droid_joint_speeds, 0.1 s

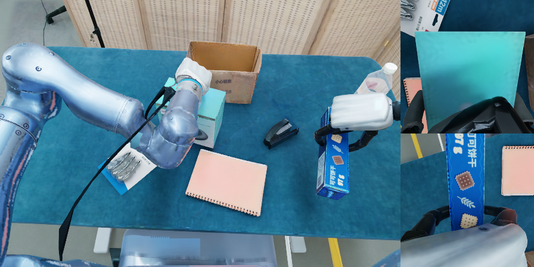R joints 23 -61 61 -55 -17 -83 -102, 326 -288 193, -17 4 -98, 25 97 0, 40, tips 11 94 115, 2 127 141, -8 83 87, -26 81 81, -40 82 67. L joints -85 -91 -39 -103 -14 90 100, 452 49 175, -1 1 -100, 97 -26 -1, 95, tips 20 75 129, 31 159 133, 33 87 88, 41 86 64, 54 83 51. Camera 0 0 697, 56 2 -83, 6 -100 1

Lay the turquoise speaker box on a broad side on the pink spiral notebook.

[0.00, 0.00, 0.00, 0.00, 0.00, 0.00, 0.00, 1.00, 0.000, 0.000, 0.000, 0.000, 0.000, 0.000, 0.000, 0.000, 0.000, 0.000, 0.000, 0.000, 0.000, 0.000, 0.000, 0.46, 0.44, 0.24, -0.56, 0.47, -0.73, 0.04, 0.50, 0.000, 0.000, 0.000, 0.000, 0.000, 0.000, 0.000, 0.000, 0.000, 0.000, 0.000, 0.000, 0.000, 0.000, 0.000]
